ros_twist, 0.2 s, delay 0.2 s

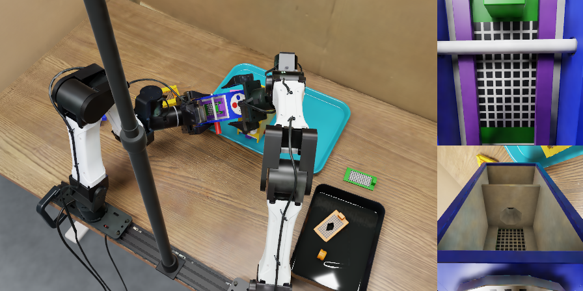R 381 69 181, -11 80 -58, -57 -54 -63, 89. L 380 122 132, 77 -62 -15, -56 -55 -62, 70. Camera -259 -285 1067, 48 29 -83, 51 -86 -1

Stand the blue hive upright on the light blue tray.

right_twist: {linear: {x: -0.003, y: 0.000, z: -0.002}, angular: {x: 0.00, y: 0.00, z: 0.00}}
right_gripper: {position: 0.090}
left_twist: {linear: {x: 0.000, y: 0.000, z: 0.000}, angular: {x: 0.00, y: 0.00, z: 0.00}}
left_gripper: {position: 0.030}
